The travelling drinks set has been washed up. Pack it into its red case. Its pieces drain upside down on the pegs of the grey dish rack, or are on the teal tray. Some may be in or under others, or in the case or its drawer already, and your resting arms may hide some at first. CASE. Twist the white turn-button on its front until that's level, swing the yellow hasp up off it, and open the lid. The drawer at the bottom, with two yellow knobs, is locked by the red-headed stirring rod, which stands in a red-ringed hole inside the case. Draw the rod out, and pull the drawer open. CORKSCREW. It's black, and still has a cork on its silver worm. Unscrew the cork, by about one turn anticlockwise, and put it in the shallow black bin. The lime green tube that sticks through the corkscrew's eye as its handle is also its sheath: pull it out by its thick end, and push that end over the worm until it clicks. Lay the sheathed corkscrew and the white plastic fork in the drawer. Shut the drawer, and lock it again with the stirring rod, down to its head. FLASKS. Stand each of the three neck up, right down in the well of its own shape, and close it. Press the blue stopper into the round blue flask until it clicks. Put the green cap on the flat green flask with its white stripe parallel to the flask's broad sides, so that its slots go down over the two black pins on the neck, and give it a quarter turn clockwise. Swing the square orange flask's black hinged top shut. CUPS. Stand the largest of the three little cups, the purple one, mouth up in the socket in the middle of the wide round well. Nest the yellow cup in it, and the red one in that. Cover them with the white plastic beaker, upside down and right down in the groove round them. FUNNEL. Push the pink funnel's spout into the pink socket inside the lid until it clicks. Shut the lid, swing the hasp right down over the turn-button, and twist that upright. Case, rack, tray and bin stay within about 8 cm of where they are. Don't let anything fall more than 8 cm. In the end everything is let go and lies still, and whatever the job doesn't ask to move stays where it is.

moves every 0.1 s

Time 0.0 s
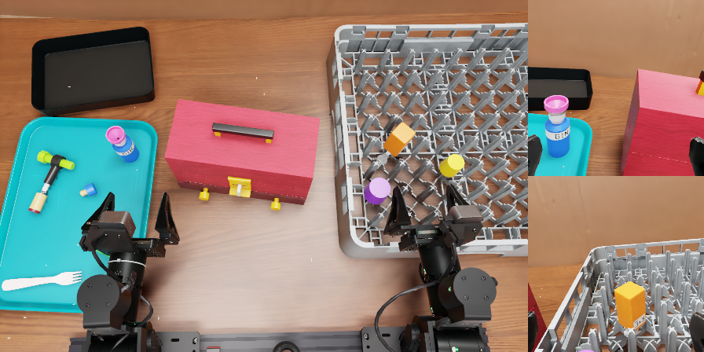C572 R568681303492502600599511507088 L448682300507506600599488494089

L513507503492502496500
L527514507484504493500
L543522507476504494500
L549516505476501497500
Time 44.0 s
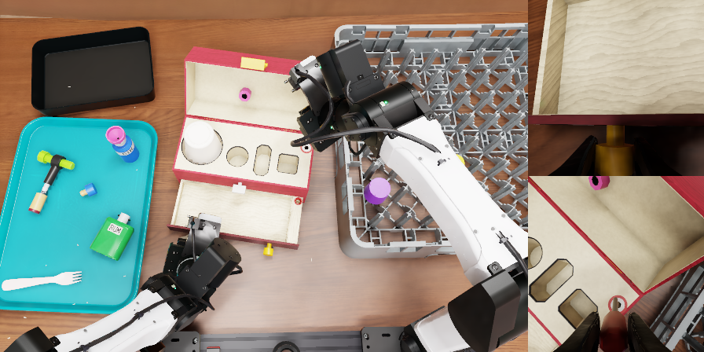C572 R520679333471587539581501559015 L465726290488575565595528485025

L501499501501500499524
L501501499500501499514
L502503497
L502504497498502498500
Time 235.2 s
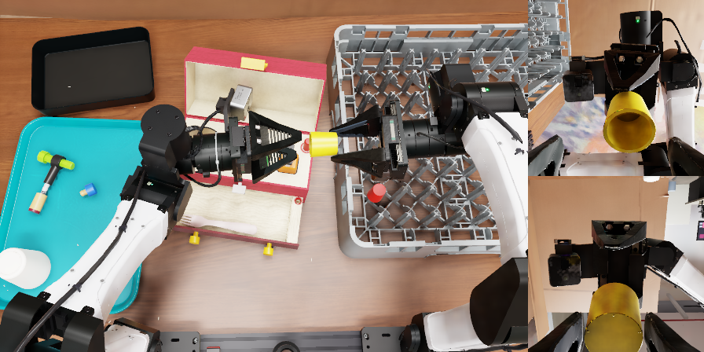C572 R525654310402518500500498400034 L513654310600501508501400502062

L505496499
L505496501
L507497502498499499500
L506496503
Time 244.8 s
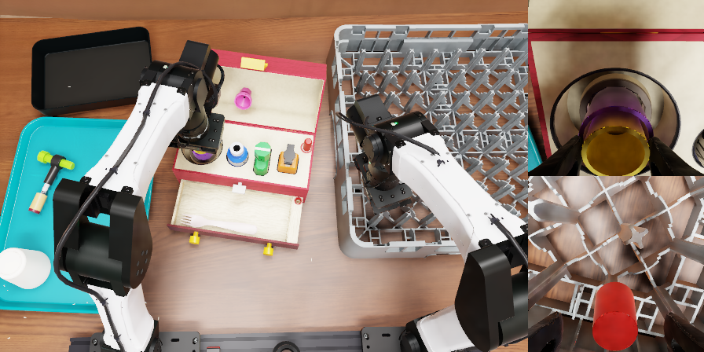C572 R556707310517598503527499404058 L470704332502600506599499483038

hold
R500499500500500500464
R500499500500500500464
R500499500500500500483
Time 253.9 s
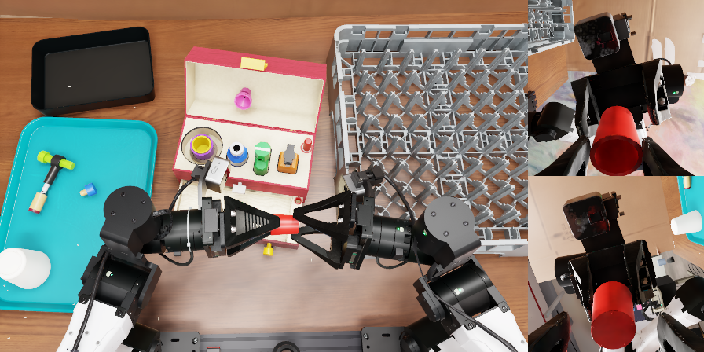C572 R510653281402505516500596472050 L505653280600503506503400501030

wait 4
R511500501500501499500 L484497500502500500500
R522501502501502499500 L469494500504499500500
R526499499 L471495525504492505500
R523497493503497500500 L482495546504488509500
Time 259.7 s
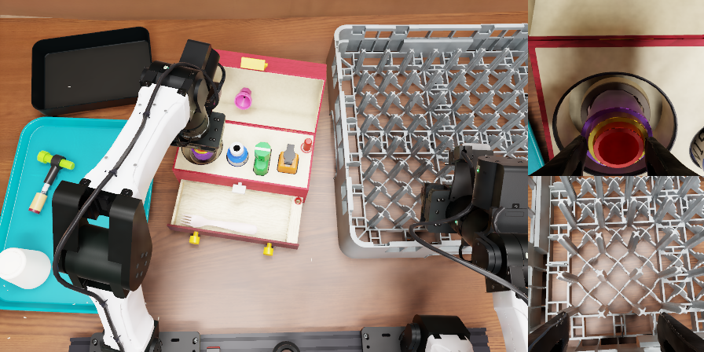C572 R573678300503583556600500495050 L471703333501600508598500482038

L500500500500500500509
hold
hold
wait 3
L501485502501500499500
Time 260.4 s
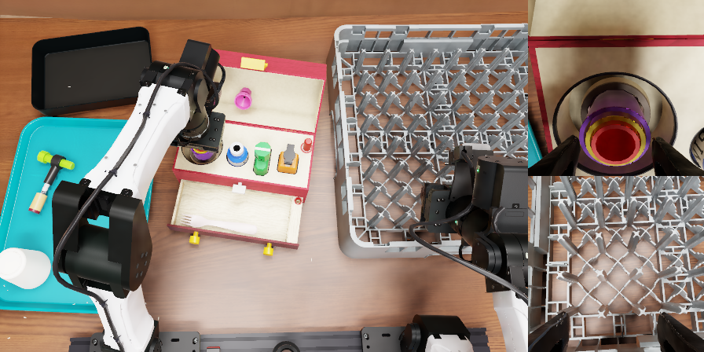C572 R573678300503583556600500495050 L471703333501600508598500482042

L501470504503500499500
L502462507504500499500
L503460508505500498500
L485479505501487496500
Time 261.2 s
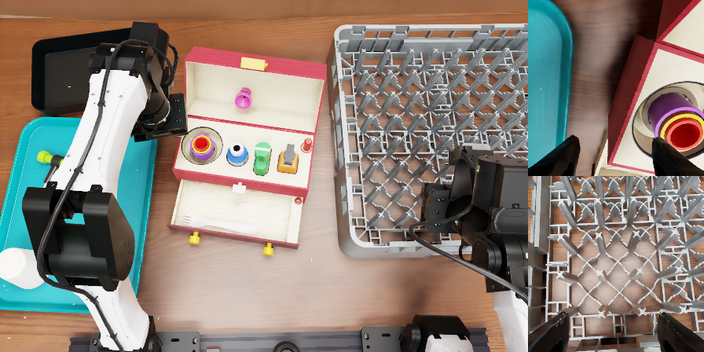C572 R573678300503583556600500495050 L453697335505600504598495521042

L438525488488442487500
L442520484489442487500
L443516483491441486500
L445516480491441486500
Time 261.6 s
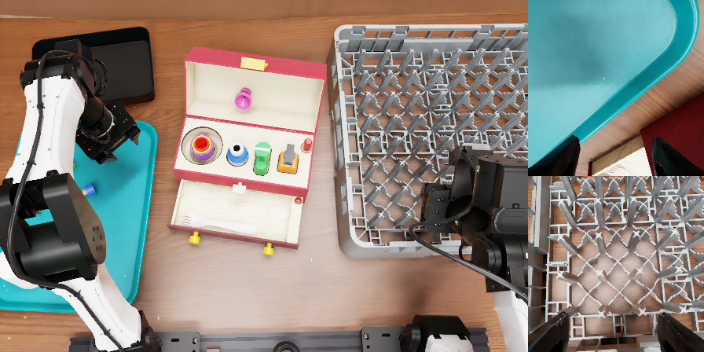C572 R573678300503583556600500495050 L430704329515599498568491573042

L447515478491441486500
L450515475490441486500
L452515473490441485500
L458516472491444486500
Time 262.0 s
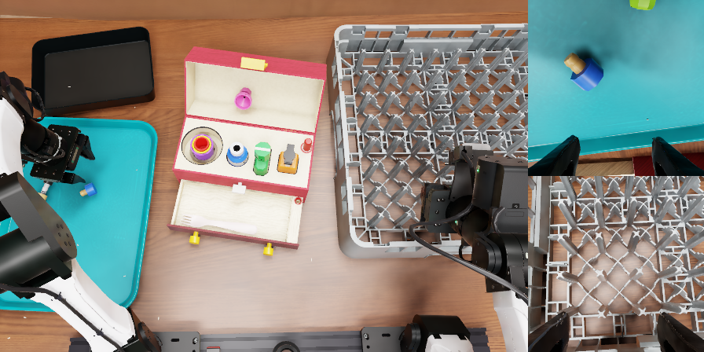C572 R573678300503583556600500495050 L411709321526597501514495599042

L464517473491448487500
L481519483494464490500
L494521493498478494500
L503515498499488495500
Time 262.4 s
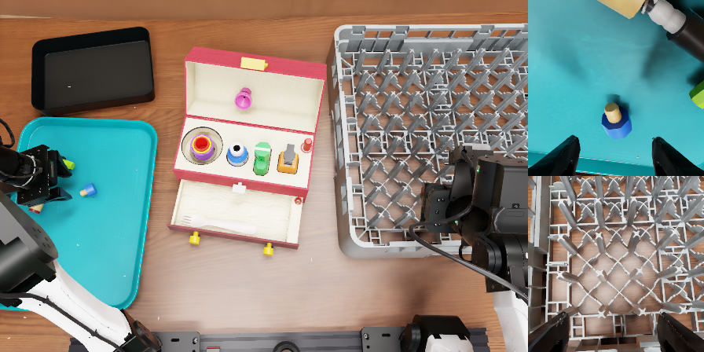C572 R573678300503583556600500495050 L403716315531595506479501598042

L506507498499493496500
L504501500500495497500
L503500500500496497500
L502500500500497498500
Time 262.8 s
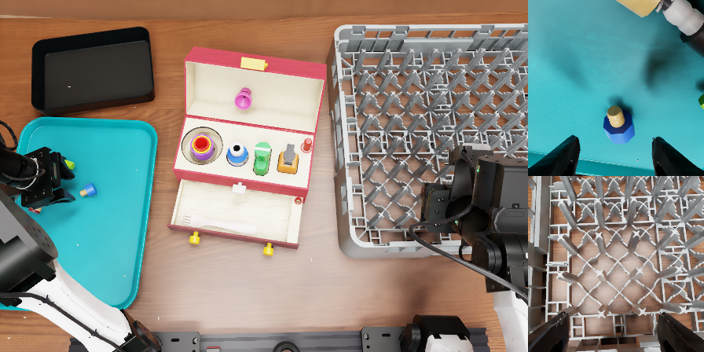C572 R573678300503583556600500495050 L403717315532595506477502597042

L502500500500497498500
L502500500500498498500
hold
hold
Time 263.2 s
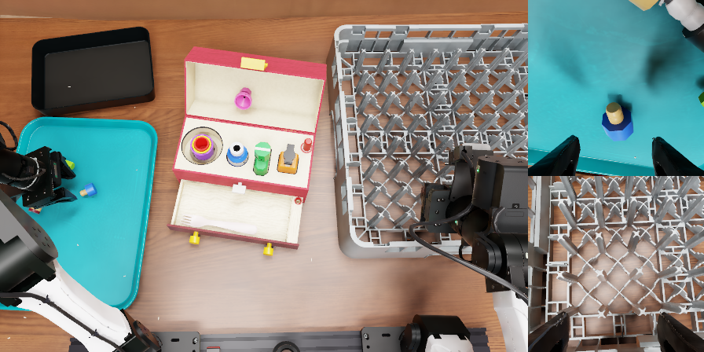C572 R573678300503583556600500495050 L404717315533594507475502597042

hold
hold
hold
L500499500502493501500
L501498501503486502500
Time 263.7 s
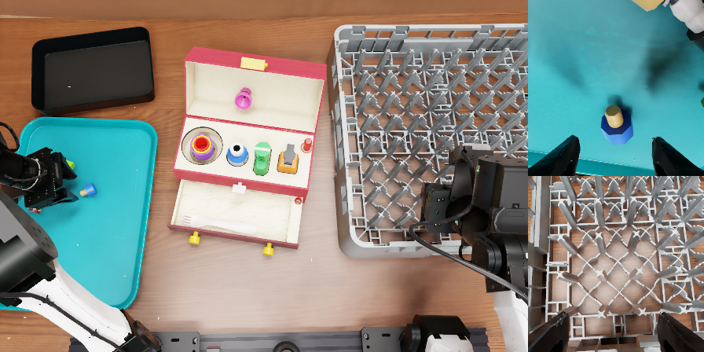C572 R573678300503583556600500495050 L405719315534594508472502596042

L502497500503484501500
L501491501503485502500
L499489503504488502500
L498492503503492502500
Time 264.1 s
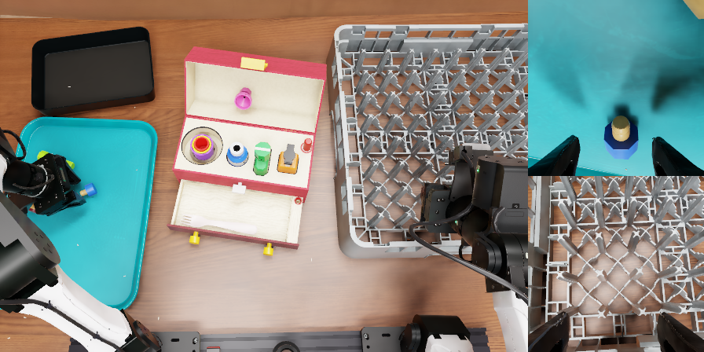C572 R573678300503583556600500495050 L406721314532594512460502592042

L498494503503495502500
L497494504503497502500
L498495503503498502500
L498497503503499502500
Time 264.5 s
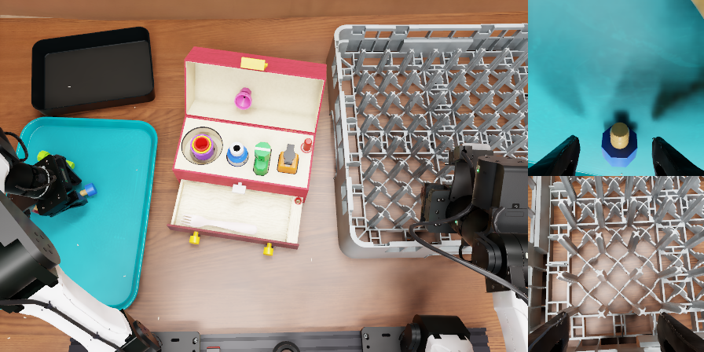C572 R573678300503583556600500495050 L406723314532594513457502590042

L499499502
L499500502501500501500
L499501502
L500503502
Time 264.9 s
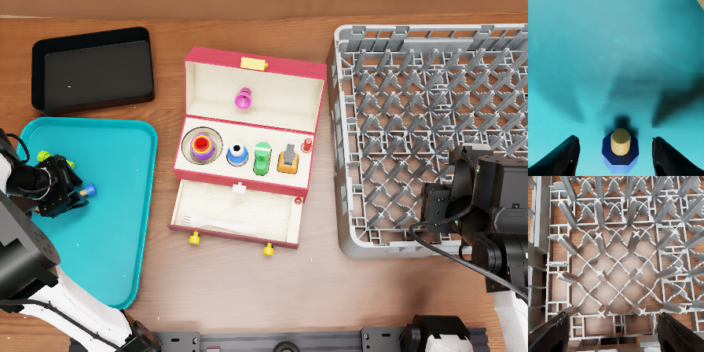C572 R573678300503583556600500495050 L406724314532594514456501590042

L500506502
L502508500499500499500
L502508500
L501505501
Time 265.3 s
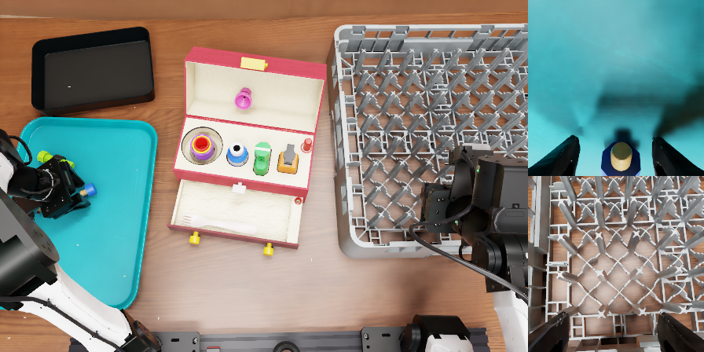C572 R573678300503583556600500495050 L406726314532594513456502590042

L501502501
hold
hold
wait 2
L500500501500500501466
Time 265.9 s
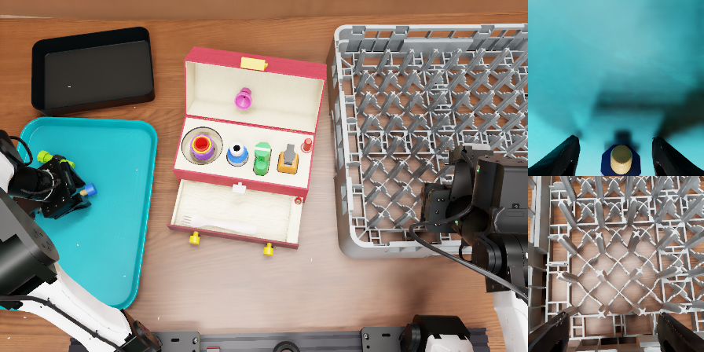C572 R573678300503583556600500495050 L406726314532594514456502590034

L500500501500500501466
L500500500500500500484
L499499499
hold
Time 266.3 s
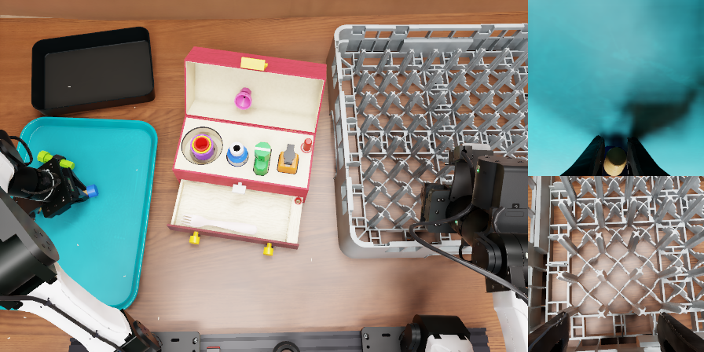C572 R573678300503583556600500495050 L406726314532594514456502590012

hold
L500499500500501501505
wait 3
R485492506500499507500 L496480504502500502500
R470485513501497514500 L493461509505500504500
R452474520502496521500 L493441511506501505500
R440469522501495526500 L491424515508501506500
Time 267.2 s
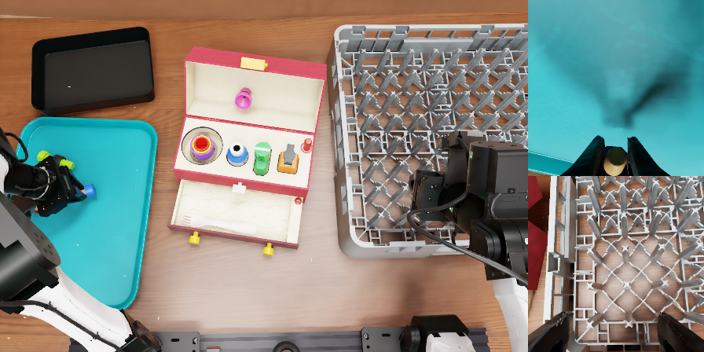C572 R565673305491582557599512498050 L407718313534593512456504590012

R432465520499496529500 L512425525512503502500
R429465517497496530500 L534435533514505498500
R427465512495496531500 L558444535515507491500
R427465508493495530500 L569445533515507487500
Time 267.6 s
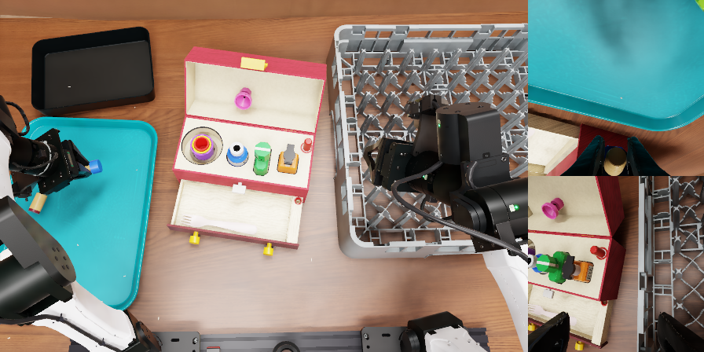C572 R543662311466577554592539503050 L419702321537591517464498593012

R426466502490494529500 L573442527514506485500
R425466498488493529500 L574439523514506483500
R425468492485493527500 L576437516512506482500
R426468486483492526500 L576436509511507480500
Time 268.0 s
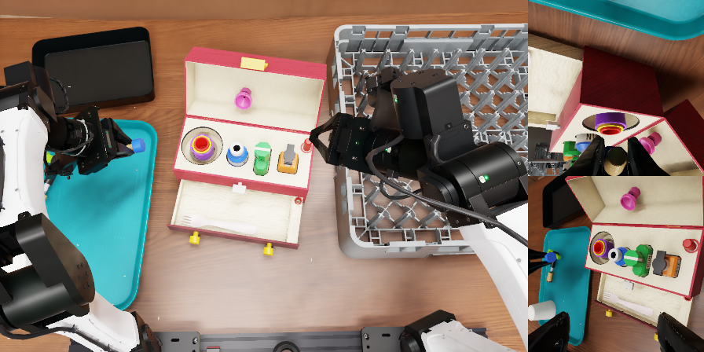C572 R520651312442569543578563504050 L443689326552583520473494596012

R433475484483492522500 L577435501509508479500
R440481484484493519500 L576434495509509478500
R457496492489496511500 L575434487507510478500
R470507500494499505500 L574433481505510477500
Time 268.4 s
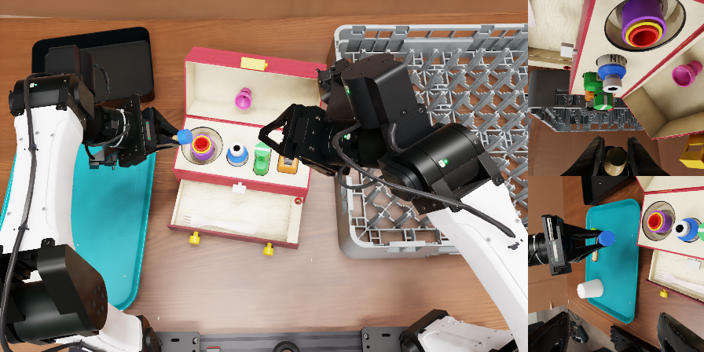C572 R502647310429563530566575499050 L467675323569571515484495599012

R484509502498501502500 L570436472502511477500
R492507501 L567440465499511477500
R497509499 L554450470497510480500
R498510498 L543459476496508482500
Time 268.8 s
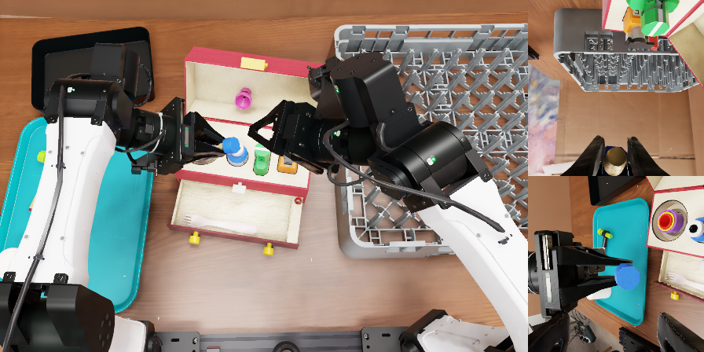C572 R500646310427561531564577498050 L486663313582558503496500600012

R498510498 L525470487498504487500
R498510498 L514476494500501491500
R499508499 L507479497501500494500
R500504499 L505481497502500495500
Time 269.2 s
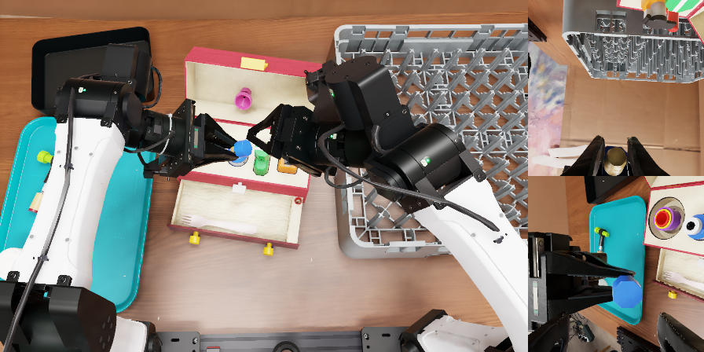C572 R499648310428562530565576497050 L490661311585553500498504600012

R500502500 L505481497503501495500
L504481497503501496500
L504483498503500496500
L502488498503500498500
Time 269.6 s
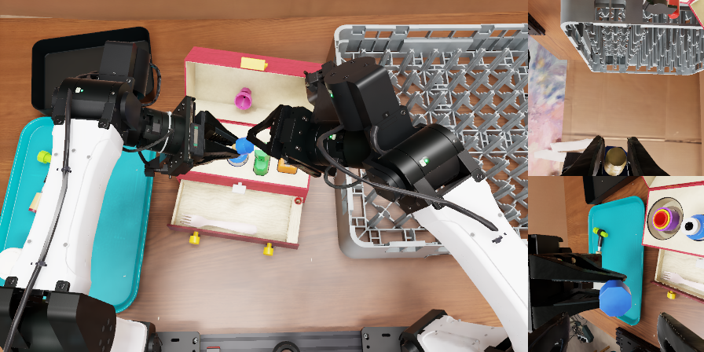C572 R499649310428563530565576497050 L491658311586551501498502600012

L501494499
hold
hold
L500502501
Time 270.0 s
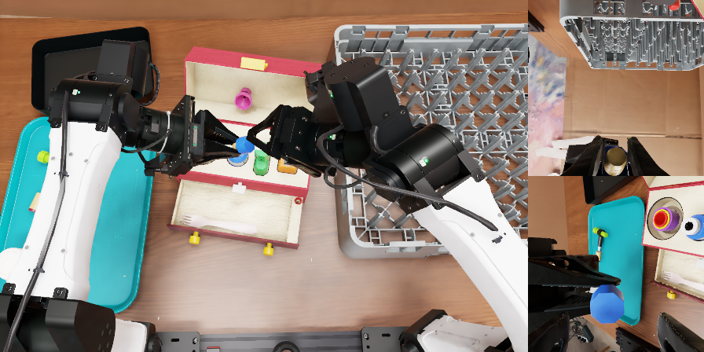C572 R499649310428563530565576497050 L491656311587550501498501600012

L500502501
R498498499502500501500 L500502501
R495496499505501502500 L500502501
R495494498506502502500 L500502501
R497491497506504503500 L499502501
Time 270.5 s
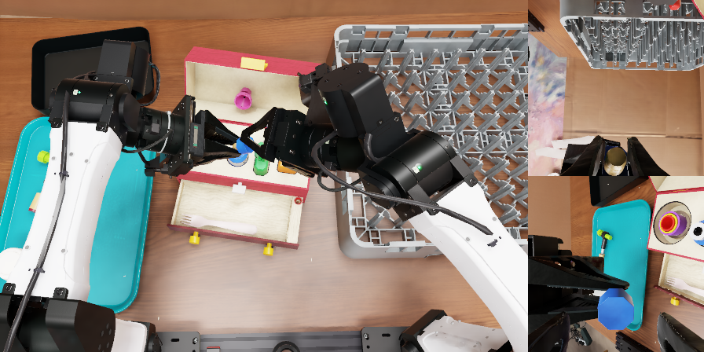C572 R497648310427560533564577502050 L491656310587550501498501600012

R500491498504504502500 L499502501
R500496500502504501500 L499502501
R498500502501503501500 L499502501
R498501501
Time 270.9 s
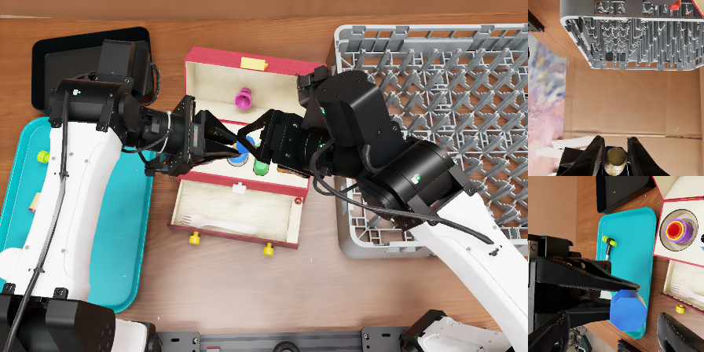C572 R495648310427557536563578504050 L491656310587550501498501600012

R499503501
R499504502498502500500
R498505503
R497507503
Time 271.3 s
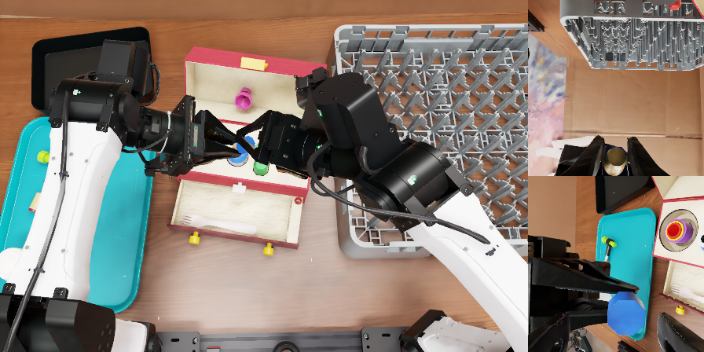C572 R495648310427557537563578504050 L491656310587550501498501600012

R496509504497501499500
R496512504496501498500
R496510505497501498500
R497508504497501499500
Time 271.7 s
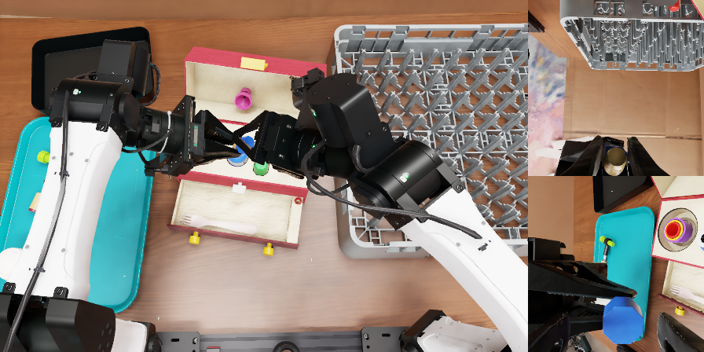C572 R494650311427558536563577503050 L491656311587550501498501600012

R499505503
R499504503
R499504503
R499504503
R499503502
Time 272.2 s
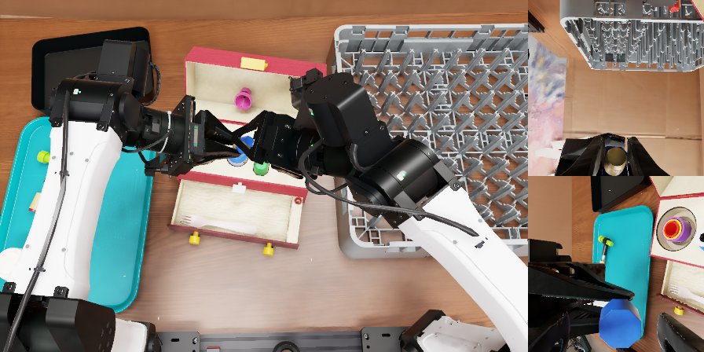C572 R494651311427559536564577502050 L491656311586550501498501600012

hold
hold
R500499501500501500469
R500499501500501500469
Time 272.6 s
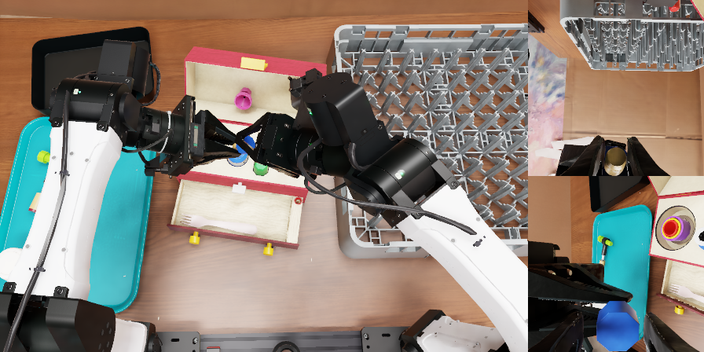C572 R494652311428559536564577500029 L491656311586550501498501600012

R500499501500500500486
R499497500
R499497500
R499497500
R500497500501500500506
R500497500
R500497500
R499497500
R499497500
R499497500
R499497500
R499497500
R499497500
R499497500
R500497500
R500497500
R500497500
R500497500
R500498500
R500498500
R500498500
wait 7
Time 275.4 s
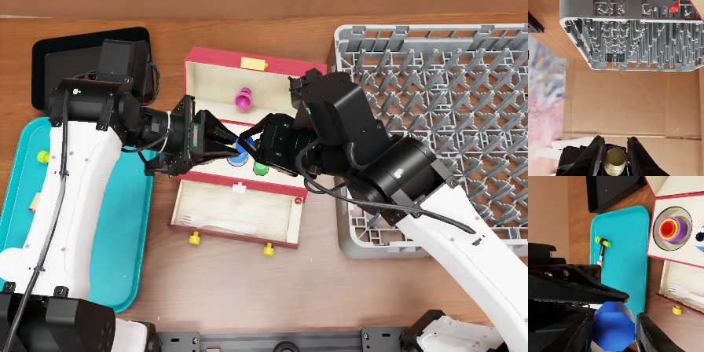C572 R494652311429560536564576500024 L491656311586550501498501600012

L500500500499500500524
L500500500499500500524
R501502499 L500500500500500500514
R502509497
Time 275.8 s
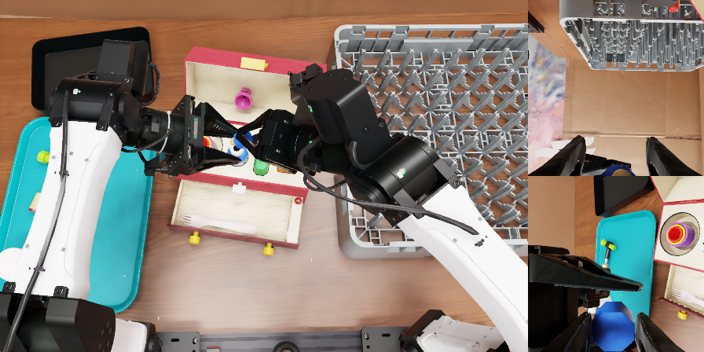C572 R493649312427558537563578502024 L491656311586550501498501600035

R502508498
R502508497
R502508498
R502508498
R516487496501500501500 L487498504499500500500
R529467494504499502500 L474496507
R520481513508494489500 L463506515501496504540
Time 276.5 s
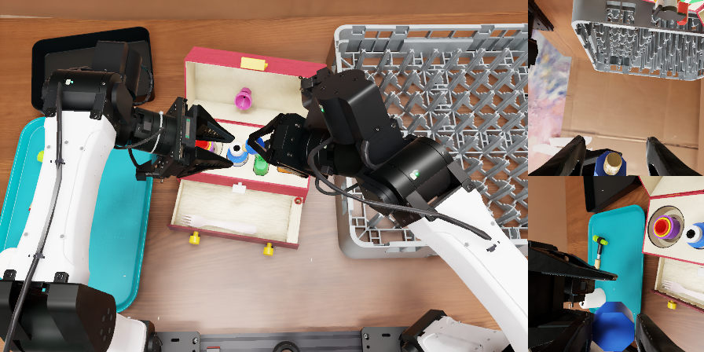C572 R499648310430562536566575500024 L486657310586551498497509600046

R503497533513489477500 L459517518504493509540
R479531544515480465500 L450528516501488515532
R471559546516475456500 L439536514497484520514
R470566539517469454500 L430542509493481522507
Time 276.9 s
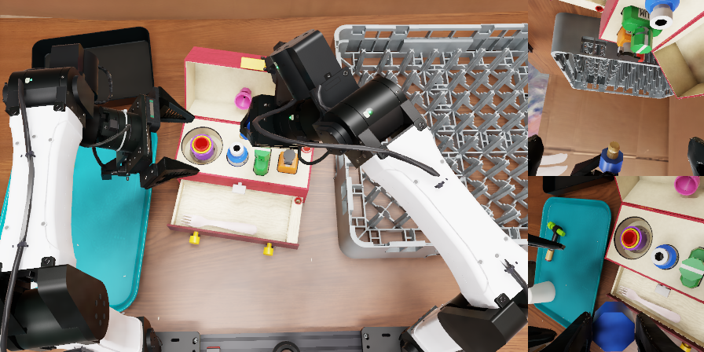C572 R493659320449582527586547520024 L470664316578561509482508598087

R475560535518466456500 L426543505492480523500
R484553531517469462500 L424542499490480524500
R489550527514473468500 L423540493489480524500
R497546518509482477500 L423534486489479524500
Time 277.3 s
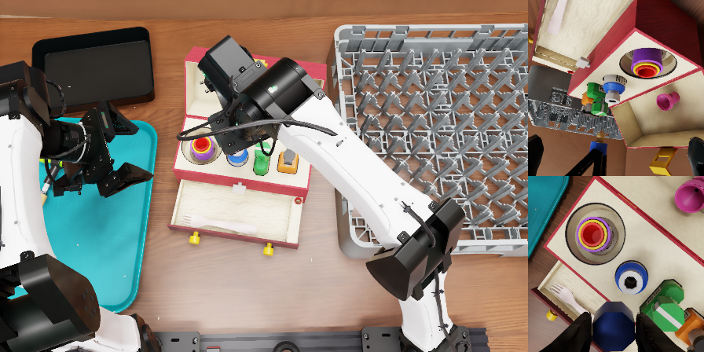C572 R487678326475594523585510551024 L447676316560578518460510591087

R500543512506489486500 L424529480490479524500
R503528509504495492500 L424526473489479523500
R505519503501498494500 L425524468488479523500
R502507504502499497500 L427523462486479523500
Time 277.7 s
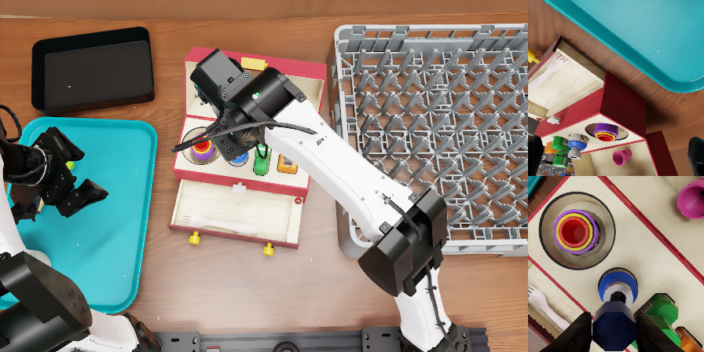C572 R487686328481595524582502557024 L424685309539590519439510578087

R501506503 L429522457485479522500
R501506503 L432520451484479522500
R501505503 L434517446483479521500
R500505502 L438514440482479520500
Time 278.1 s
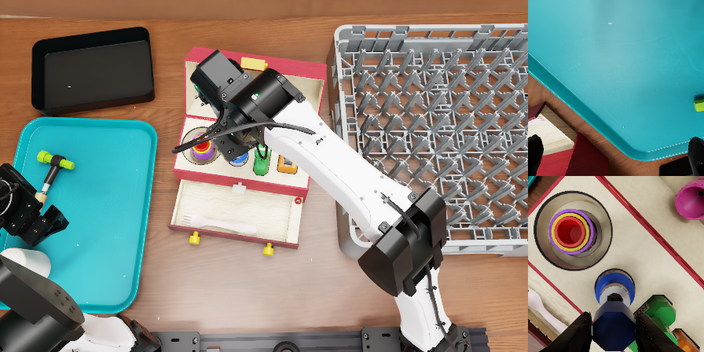C572 R488687328482595525582501558024 L406692297523597512424510564087

R500503501 L441513436481479520500
R500503500 L453512442482482518500
R500503500 L463512448484485515500
L474512466489490513500
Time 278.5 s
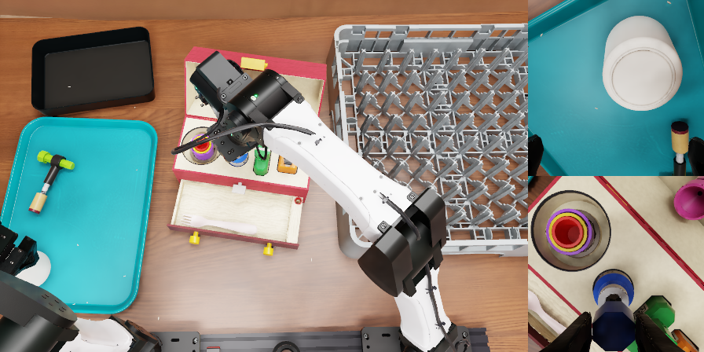C572 R488687328482595525582500558024 L390698279507600497411507546087

L479513479494493511500
L487507488496496508500
L492501490497497505500
L494498491498497505500
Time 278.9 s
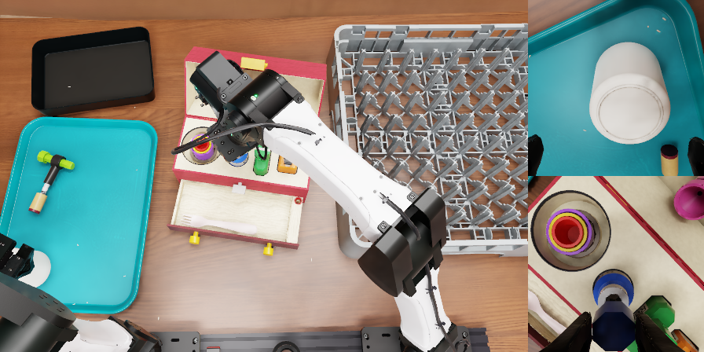C572 R488687328482595525582500558024 L387701277502600495410504543087

L495498492498497504500
L495498493498498504500
L495498493498498504500
L496498494499498504500
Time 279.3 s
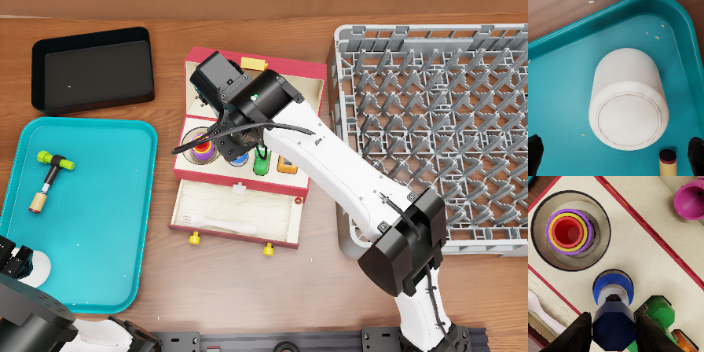C572 R488687328482595525582500558024 L386702276501600494410504542087

L497497496499498503500
L498497498
hold
hold
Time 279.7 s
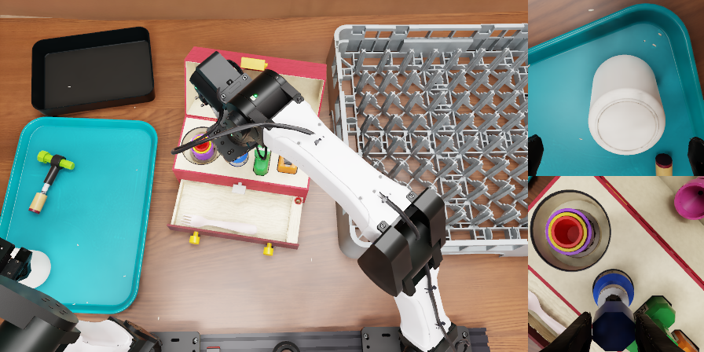C572 R488687328483595525582500558024 L385701275499600493409502541087

hold
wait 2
R499504500
R498509500
R500509499
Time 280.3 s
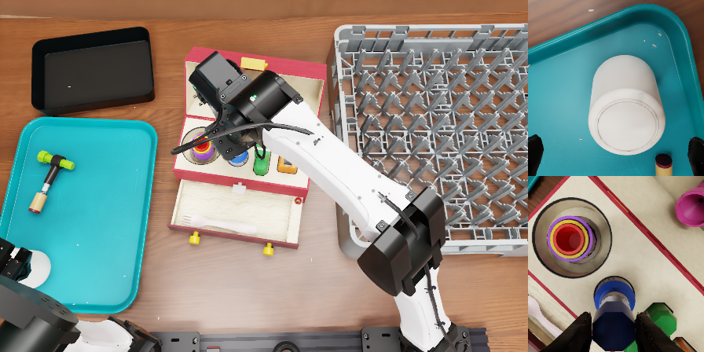C572 R487688329481595526582500558024 L385701275499600493409502541087

R502508496
R502505497
R502504498
R502504498
R502504498
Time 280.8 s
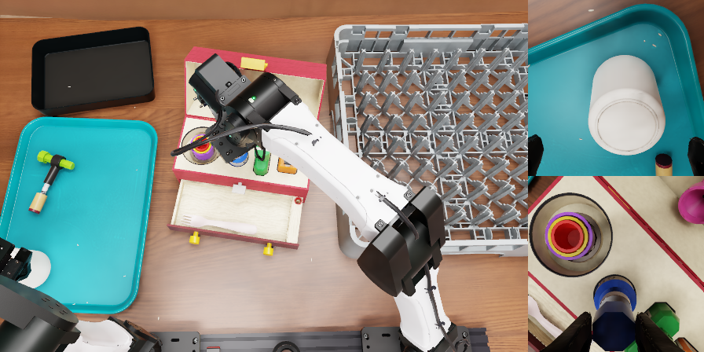C572 R487689329482595526582500558024 L385701275499600493409502541087

R502503498
R501501498
R501499499
hold
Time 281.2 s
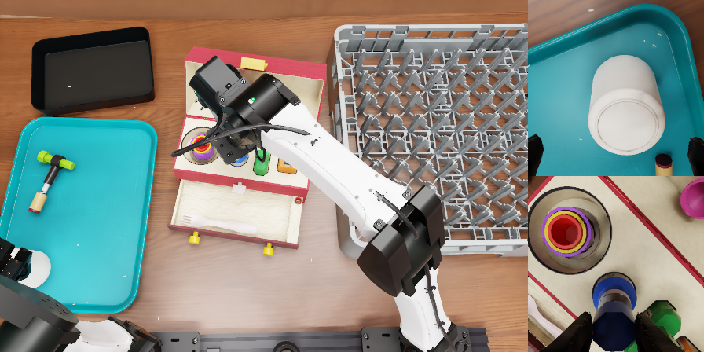C572 R487690328483595525582500558024 L385701275499600493409502541087

hold
hold
R500498500
R500498500
R500498500
hold
R500498500
R500498500
R500498500
R500498500
R500498500
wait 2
R500498500
R500498500
R500499500 L500503501
R501501500 L498506502
R501502499 L498507502
R501503499 L499509502499501500500
R500502499 L500512502
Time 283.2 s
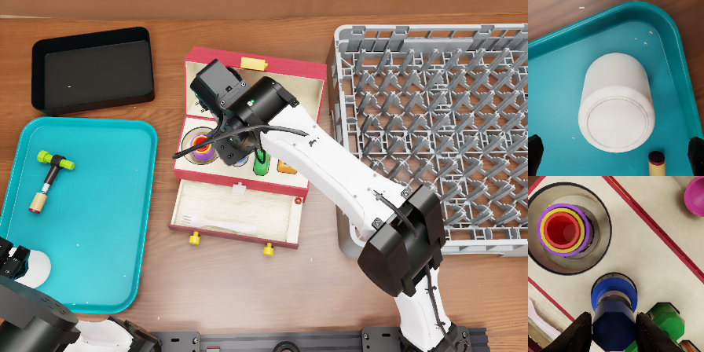C572 R487692328483595525582500558024 L384701276496600495409499541087

R501502499 L501513501497501498500
R501505499 L504516499497501497500
R500507499 L504519499496501497500
R501508499 L505520498496501497500
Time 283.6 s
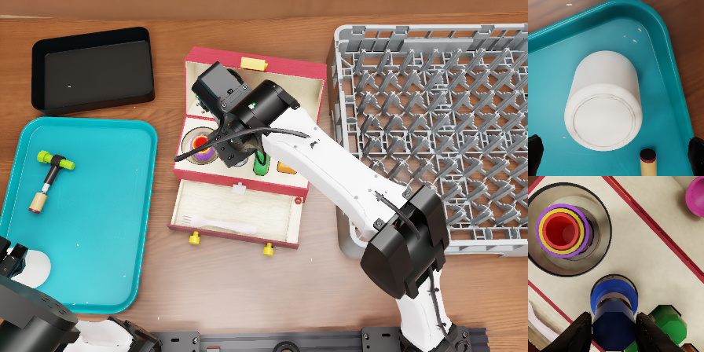C572 R487693328482595525582500558024 L382701277494600496409496541087

R501509499 L508523496495501496500
R501509499 L509525494495501495500
R500510499 L509524493495501495500
R500510499 L509524493495501495500
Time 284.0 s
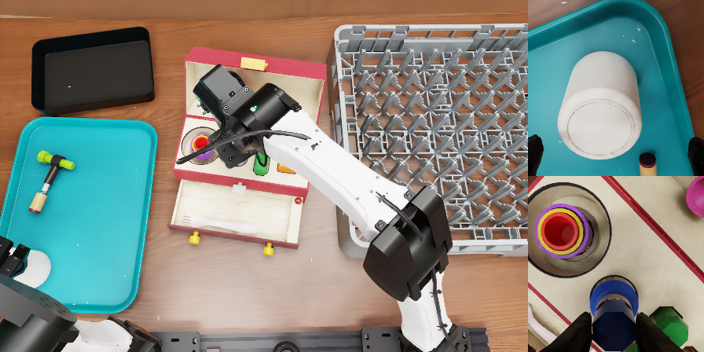C572 R487694328481595526582500558024 L382704278493600497409495541087

R500510499 L509525494495501495500
R501510499497500498500 L509524494495501495500
R500510499498500498500 L510525493494501495500
R500510499 L510524493494501495500
